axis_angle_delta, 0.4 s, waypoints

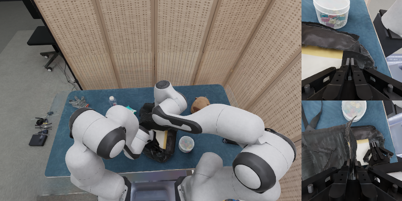R 345 -70 245, -8 -5 -100, -95 31 6, 7. L 227 -56 45, -19 -68 -71, -98 7 19, 1. Camera -115 -6 1145, 57 1 -82, 0 -100 -2

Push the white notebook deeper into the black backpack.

right position: -0.1 0.0 0.0; rotation: 0.05 0.72 0.69 0.3; gripper: 0.0
left position: 4.0 -0.9 -1.2; rotation: -0.11 -0.99 0.05 5.8; gripper: 0.0
